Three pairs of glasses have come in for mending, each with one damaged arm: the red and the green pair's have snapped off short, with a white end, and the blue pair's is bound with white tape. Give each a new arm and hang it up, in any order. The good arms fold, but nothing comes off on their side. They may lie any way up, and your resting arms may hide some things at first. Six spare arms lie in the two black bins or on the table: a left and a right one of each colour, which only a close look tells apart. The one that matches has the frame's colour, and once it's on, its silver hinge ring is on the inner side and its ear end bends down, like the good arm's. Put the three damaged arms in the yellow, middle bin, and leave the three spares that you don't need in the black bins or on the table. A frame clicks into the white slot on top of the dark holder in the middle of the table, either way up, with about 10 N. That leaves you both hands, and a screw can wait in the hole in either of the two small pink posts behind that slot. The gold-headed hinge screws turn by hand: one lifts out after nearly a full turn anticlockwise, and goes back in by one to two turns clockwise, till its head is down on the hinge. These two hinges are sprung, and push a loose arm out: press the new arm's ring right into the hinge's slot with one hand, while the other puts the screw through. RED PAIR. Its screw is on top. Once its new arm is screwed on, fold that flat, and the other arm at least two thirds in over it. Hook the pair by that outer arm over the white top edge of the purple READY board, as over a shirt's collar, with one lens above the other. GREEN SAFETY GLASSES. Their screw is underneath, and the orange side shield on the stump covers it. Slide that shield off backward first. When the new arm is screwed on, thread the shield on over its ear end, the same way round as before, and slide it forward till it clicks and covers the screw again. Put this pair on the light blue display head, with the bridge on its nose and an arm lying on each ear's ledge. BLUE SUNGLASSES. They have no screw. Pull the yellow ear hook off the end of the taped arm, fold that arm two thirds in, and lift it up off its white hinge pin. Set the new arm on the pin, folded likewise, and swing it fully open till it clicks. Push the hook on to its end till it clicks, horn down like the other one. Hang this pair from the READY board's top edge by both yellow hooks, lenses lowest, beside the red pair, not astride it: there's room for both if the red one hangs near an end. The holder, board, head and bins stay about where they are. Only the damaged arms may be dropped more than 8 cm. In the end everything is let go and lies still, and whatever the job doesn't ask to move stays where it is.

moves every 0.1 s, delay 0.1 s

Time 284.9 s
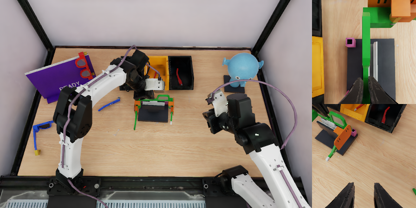C560 R549688350465570562587500549022 L500713381550587501494504400007

L494528495497500505494
L494528495497500505494
L494528495497500505494
L494528495497500505494
L494528495497500505494
L494519497497500505494
L494511499497500504494
L494503501497500504494
L494494503497500504494
L495495498498501504494
L494498491498501503494
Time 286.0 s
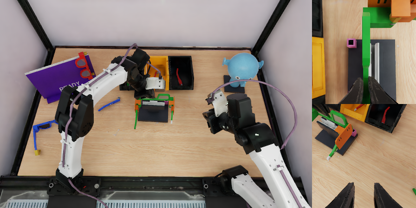C560 R549688350465570562587500549022 L501711382549587500494503400007

L492504485498501504494
L492506482498501504494
L491505484498500503494
L492501487
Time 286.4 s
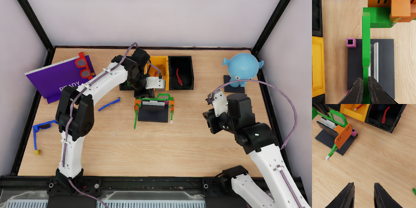C560 R549688350465570562587500549022 L500712382548588499494502400007

L495500491
L495503492
L496507493
L496510493
